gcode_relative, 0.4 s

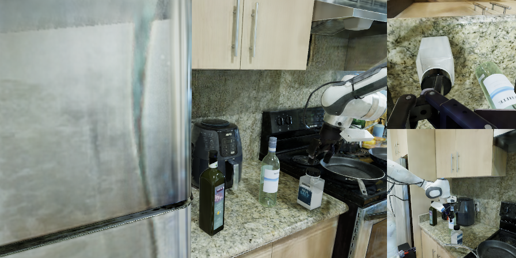R 415 -136 226, 18 12 -98, -3 99 11, 88. Camera -171 641 575, 89 -37 -24, -39 -92 0

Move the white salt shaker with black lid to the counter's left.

G91 G1 X12.4 Y-19.9 Z-1.4 A-2.3 B-3.5 C-5.1 S87.8
